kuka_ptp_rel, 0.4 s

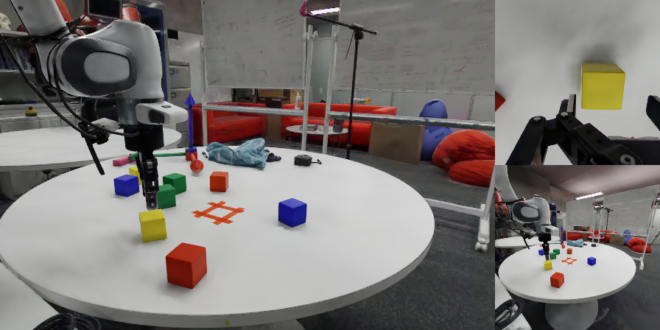R joints -3 -1 -7 -158 -1 158 22, 386 -63 79, 1 0 -100, 52 86 0, 72. Camera 14 -579 322, 79 56 -26, 58 -81 0

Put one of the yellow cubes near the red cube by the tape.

PTP_REL {A1 -0.62, A2 8.20, A3 0.99, A4 1.25, A5 1.90, A6 6.65, A7 -1.00}
GRIP(72.1)
